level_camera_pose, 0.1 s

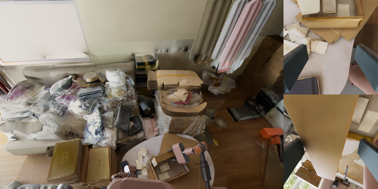R 256 1166 445, -48 86 19, 35 38 -86, 71. L 8 1277 328, 60 76 23, 36 0 -93, 62. Camera 1428, 1 71 70, 100 -1 0
R564791361452586519535538414071 L502819332560576523536500407062

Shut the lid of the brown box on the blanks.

R570798351441572536528560425072 L502819332560576524536500407061
